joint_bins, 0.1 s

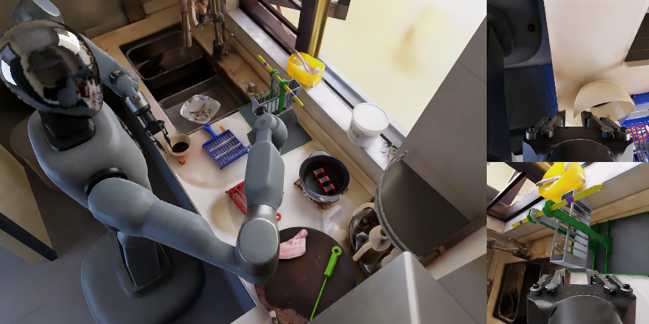R joints 33 36 -66 104 154 -22 28, 554 -26 451, 41 65 -64, 10 -73 -68, 34. L joints 86 9 -6 -123 151 15 -22, 234 160 251, 11 -75 -65, 99 0 16, 25. Camera 57 -670 1413, 29 45 -84, 84 -54 0

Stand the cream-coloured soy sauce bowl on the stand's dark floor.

128 128 128 128 128 128 128 83 128 127 126 129 128 128 125 0
